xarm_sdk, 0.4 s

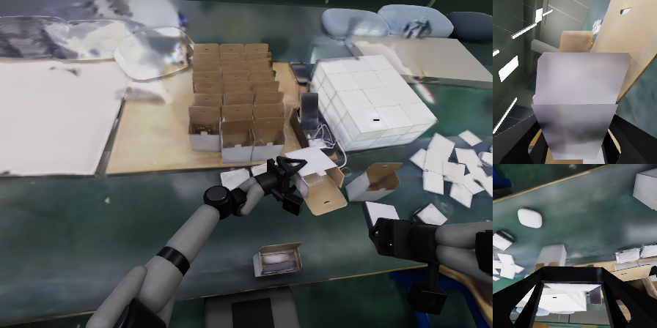R 294 -217 252, 27 -13 -96, 25 97 -6, 70. L 493 -89 195, 31 -95 -3, -39 -9 -92, 51. Camera 246 141 694, 48 -14 -87, -11 -99 10
right.set_servo_cartesian([294.4, -217.1, 252.4, -176.5, 16.9, 166.7])
right.set_gripper_position(660)
left.set_servo_cartesian([493.1, -88.6, 194.8, -92.1, -23.4, -161.2])
left.set_gripper_position(485)

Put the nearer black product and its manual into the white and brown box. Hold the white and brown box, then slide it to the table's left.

right.set_servo_cartesian([309.8, -169.7, 268.2, -179.6, 15.0, 188.9])
right.set_gripper_position(565)
left.set_servo_cartesian([496.8, -94.9, 198.8, -92.1, -21.7, -162.2])
left.set_gripper_position(457)
